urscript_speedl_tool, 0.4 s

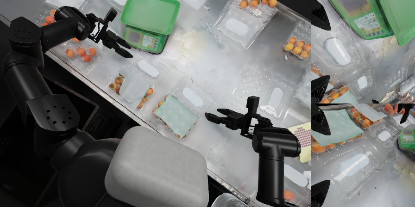R 270 907 139, -59 68 43, 80 53 28, 92. L -123 906 449, 75 61 -24, 21 -57 -80, 92. Camera 1002, 0 98 19, 100 0 0

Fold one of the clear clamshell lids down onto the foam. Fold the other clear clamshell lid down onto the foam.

speedl(in_tool([-0.007, 0.022, 0.014, 0.00, 0.00, 0.11]), a=5) # right
rq_move(0) # right
speedl(in_tool([0.000, -0.024, 0.016, 0.10, 0.05, -0.20]), a=5) # left
rq_move(0) # left
